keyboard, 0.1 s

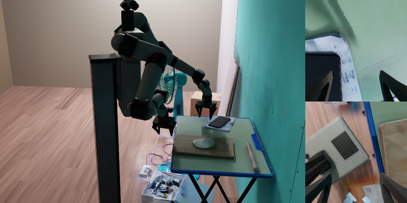R 67 785 1666, 11 96 26, 94 -2 -35, 66. L 309 786 1898, -5 99 -9, -84 0 55, 66. Base. Camera 835, 0 34 94, 100 0 0

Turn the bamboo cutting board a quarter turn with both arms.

B 1 -2 -0.5
